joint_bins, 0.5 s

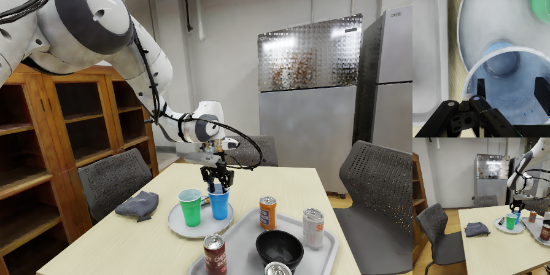R joints -1 43 -12 -96 9 137 1, 660 -137 110, -2 -1 -100, 34 94 -2, 54. Camera -12 -339 501, 92 32 -24, 30 -95 -10

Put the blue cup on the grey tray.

123 91 118 99 122 118 115 158
